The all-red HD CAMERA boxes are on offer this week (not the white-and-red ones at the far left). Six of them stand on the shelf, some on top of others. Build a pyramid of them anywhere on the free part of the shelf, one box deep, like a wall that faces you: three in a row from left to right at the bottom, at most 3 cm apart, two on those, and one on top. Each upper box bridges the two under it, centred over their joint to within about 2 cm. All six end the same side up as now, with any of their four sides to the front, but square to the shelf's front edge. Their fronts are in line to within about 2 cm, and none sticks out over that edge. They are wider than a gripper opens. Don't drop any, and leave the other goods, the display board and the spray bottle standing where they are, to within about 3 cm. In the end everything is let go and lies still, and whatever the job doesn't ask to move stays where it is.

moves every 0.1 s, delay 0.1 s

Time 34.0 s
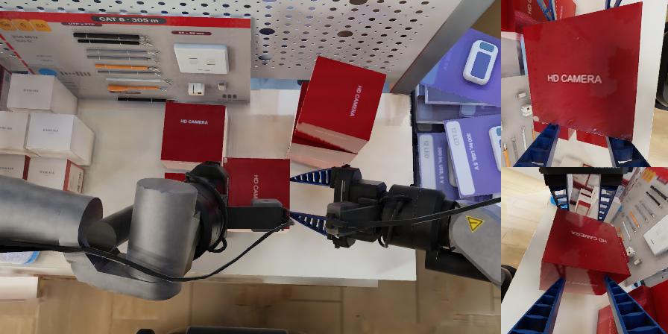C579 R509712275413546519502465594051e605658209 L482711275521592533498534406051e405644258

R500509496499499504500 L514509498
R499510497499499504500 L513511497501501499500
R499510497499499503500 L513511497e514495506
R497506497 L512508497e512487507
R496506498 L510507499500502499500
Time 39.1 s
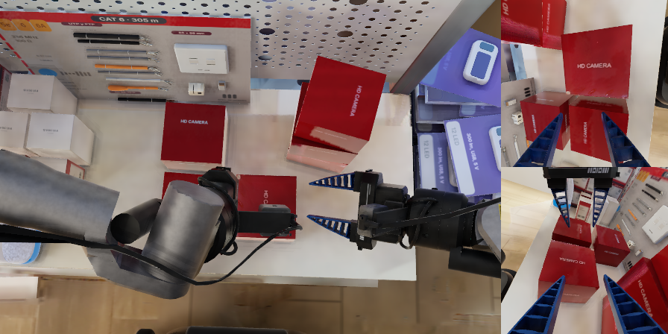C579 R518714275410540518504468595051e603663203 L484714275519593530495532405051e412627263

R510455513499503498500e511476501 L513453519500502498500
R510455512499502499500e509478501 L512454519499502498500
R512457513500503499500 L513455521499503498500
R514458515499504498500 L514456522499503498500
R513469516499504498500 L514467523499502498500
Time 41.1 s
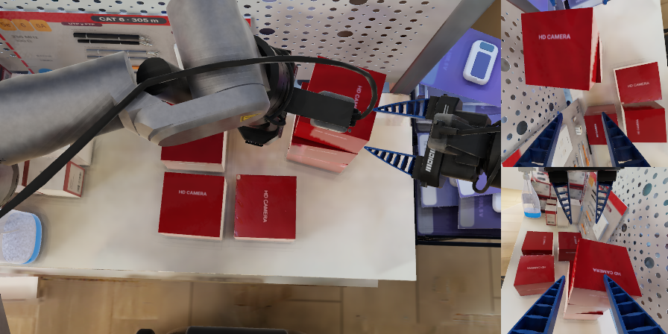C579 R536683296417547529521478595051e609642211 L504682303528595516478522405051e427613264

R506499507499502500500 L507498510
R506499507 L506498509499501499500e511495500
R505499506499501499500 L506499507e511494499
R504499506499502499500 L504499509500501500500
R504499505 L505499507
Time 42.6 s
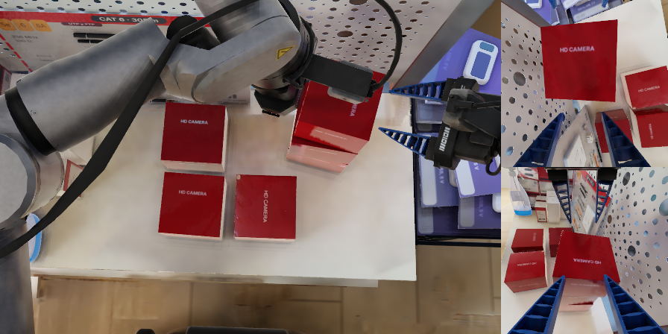C579 R542683303419549532526482595051e608643214 L510682311530595510474519405051e439613265

R502500503 L503500503
R502501502 L503500503
R502501503 L503501503499501500500
R502500503500501500500 L502500503
R502500503 L502501503e509497498
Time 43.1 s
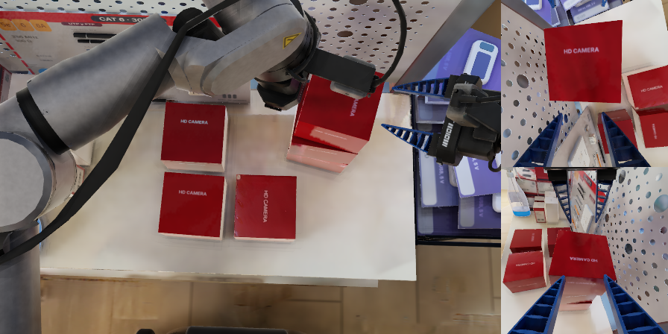C579 R543683304419549533527482595051e608644215 L511682313530595509472518406051e442614264

R502500501 L501501502e507495498
R500500500 L500500500500500500500
R500500500 L500500500500500500500
L498499495
L498499497
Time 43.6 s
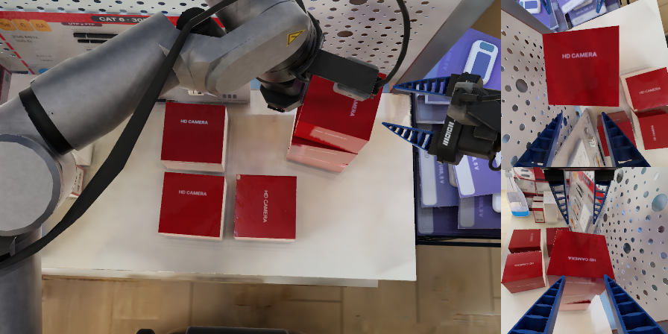C579 R543683305419549533528482594051e608644215 L512682312531595508471517406051e443613264

L498500499e497502501
hold
hold
hold
hold
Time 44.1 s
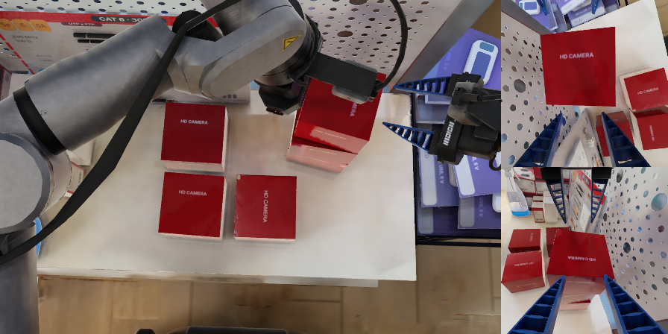C579 R543683305419549533528482594051e608644215 L512681311531595508471517406051e440613264

R499501500 L499503503508499498500
R498502501 L498505505515499496500
R498506501 L496511502517501497500
R498510501 L497514502517500497500
R499508500 L499509500511501498500
R500510500 L498509499505501500500
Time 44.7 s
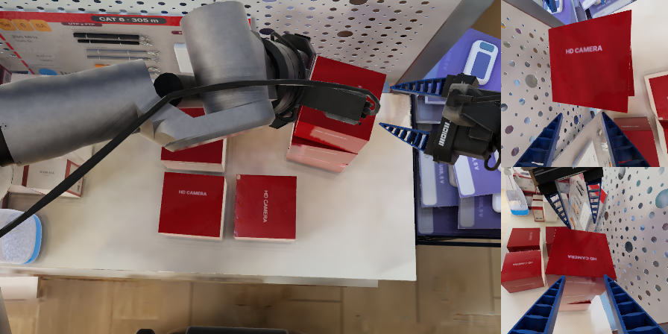C579 R542685305419549533528482594051e607645216 L511685313537588530475540412051e430610263

R500513500 L499511502504500499500
R500516500 L500514500504501499500
R500515500 L499516500503500500500
R500514500 L499515500503500500500e497511503
R500513500 L500514499503500499500e496512503
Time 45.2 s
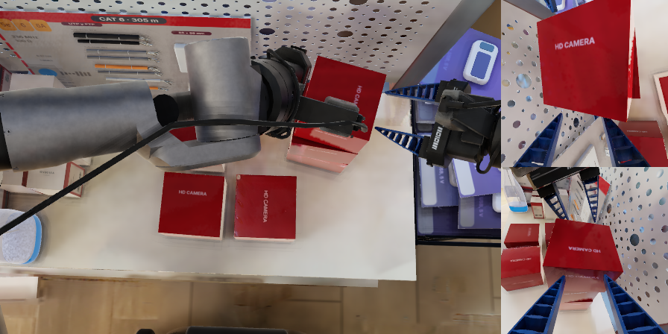C579 R542691305419549533528482594051e606648216 L511691314538585538475548416051e428611264

R501509500 L501509498
R497504501 L504503498
R494501501 L507500498
R491500501 L509500497
R494500501 L507498499
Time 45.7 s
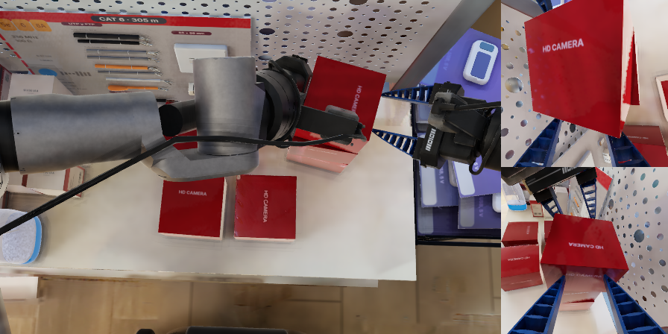C579 R541694305419549533528482594051e606650216 L512694313539584539476550417051e428614264

R495499501 L506497498
R495498500 L507496497
R494498500 L509496496
R494497500 L511496496
R495495500 L511494496
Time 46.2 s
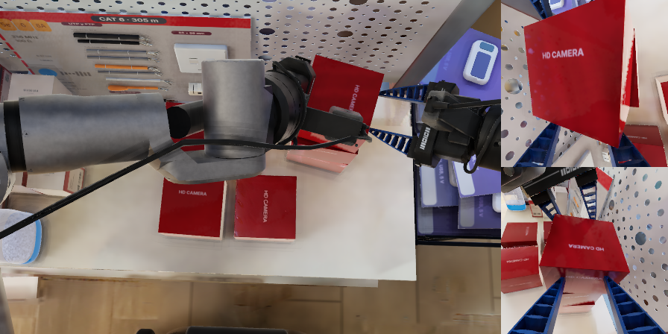C579 R539694306420550533528482594051e606650217 L513694313537584540476550416051e430613264

R496493499 L511492496
R496489499 L511487495
R496485499 L510483496500502498500
R495486499 L509484496501502498500
R494488499 L509486495501502497500
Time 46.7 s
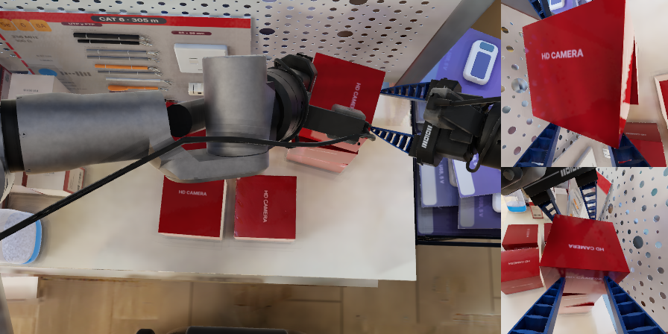C579 R539691305420550533528482594051e606648217 L512692312536584540476549416051e430612264

R494492499 L509490495500502497500
R495495500 L510492496500502497500
R496496499 L511494496500502498500
R496496499 L511494496500502498500
R496497499 L511494495500502497500
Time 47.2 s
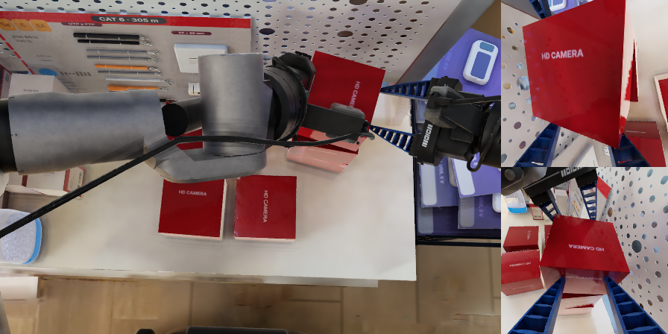C579 R538689305420550533528482594051e607647217 L512690312536584540476550416051e429611264

R496497500 L511494495500502497500
R496497500 L511494495500502497500
R497497500 L511495496500502498500
R497498500 L512495496500502498500
R492497496499499499500 L507494492500502496500
R488495493499498498500 L502492488500502495500
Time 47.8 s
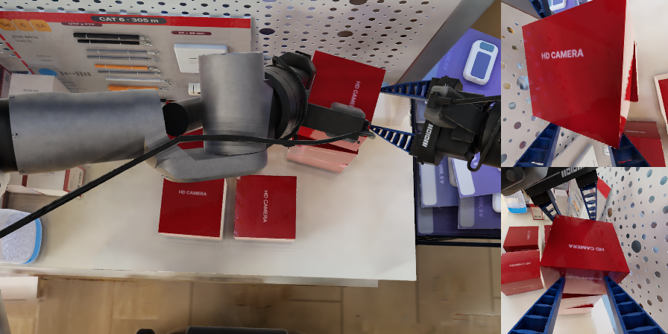C579 R538689305420550533528482594051e607647217 L512690312536584540476549416051e429611264

R486494491500498498500 L500492486500503494500
R489496493 L503493489500503495500
R489498493499498499500 L503495488499502495500
R488499492499498498500 L501496487499502495500
R486498491500498497500 L499496486499502494500
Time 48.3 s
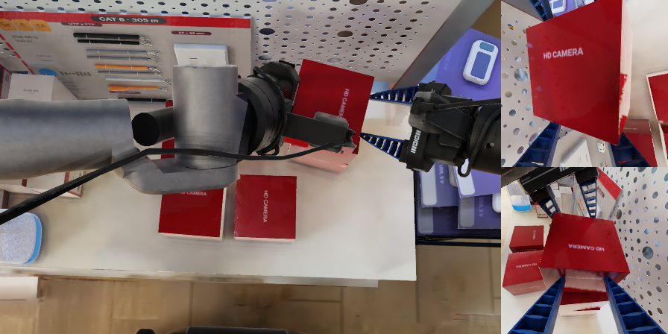C579 R534688302422554531526483595051e607644217 L507689308540583539479550416051e421610262

R486498491500498498500 L499496486500502494500
R485498491500498498500 L499496486500502494500
R486499491499498498500 L499497487499503495500
R485498491499498498500 L499497487499503495500
R485498491500498498500 L498497486499502494500e482507495
